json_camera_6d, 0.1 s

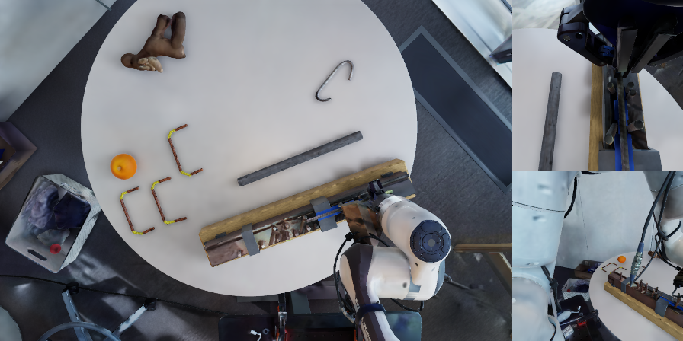R 304 74 966, 3 -13 99, 35 93 11, 8. Camera 1100, -1 13 -99
{"arm": {"position": [0.304, 0.074, 0.966], "rotation": [0.937, -0.341, -0.075, 0.348, 0.930, 0.114], "gripper": 0.008}}

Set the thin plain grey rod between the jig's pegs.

{"arm": {"position": [0.304, 0.075, 0.964], "rotation": [0.937, -0.340, -0.075, 0.347, 0.931, 0.116], "gripper": 0.000}}
